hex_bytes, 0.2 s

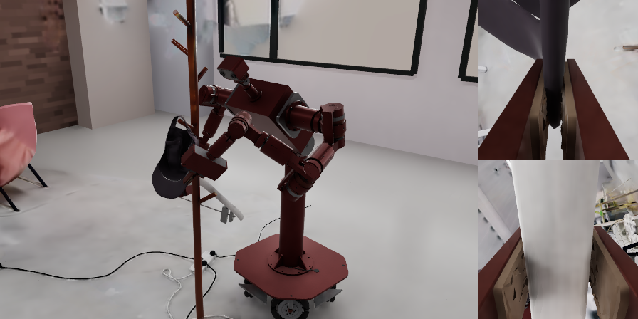R -300 769 1776, -39 -14 -91, 21 95 -24, 24. L -184 594 1413, -62 74 27, 78 54 32, 4. Base. Camera 1600, 0 34 94, 100 0 0

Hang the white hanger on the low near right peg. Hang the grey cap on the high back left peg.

8288808B37E980880EFFF86187787A7C485B849FFF800800800
